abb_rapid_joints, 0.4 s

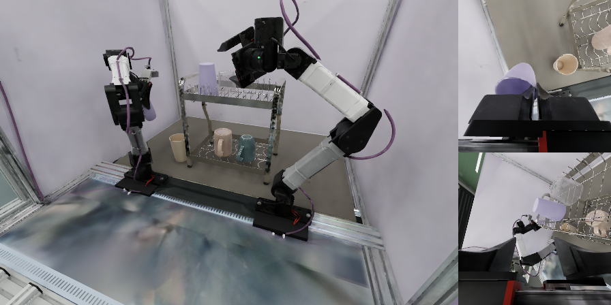R joints 92 54 87 -37 49 68, 107 -53 489, 73 68 -7, 23 -34 -91, 92. L joints 43 58 80 -84 34 52, 177 372 278, 66 -15 -74, -27 -96 -5, 5. Camera -578 -304 584, 81 29 -51, 34 -94 0
T_ROB_R: MoveAbsJ [91.9,54.4,86.9,-36.7,49.0,67.8], vmax, fine, tool0;
T_ROB_R: g_MoveTo 91.7;
T_ROB_L: MoveAbsJ [43.5,58.3,80.4,-84.5,34.3,51.6], vmax, fine, tool0;
T_ROB_L: g_MoveTo 5.2;

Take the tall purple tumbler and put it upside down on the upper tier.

T_ROB_R: MoveAbsJ [79.3,55.4,92.6,-41.3,28.7,71.1], vmax, fine, tool0;
T_ROB_R: g_MoveTo 92.0;
T_ROB_L: MoveAbsJ [35.0,58.3,90.3,-82.7,38.4,37.5], vmax, fine, tool0;
T_ROB_L: g_MoveTo 0.0;
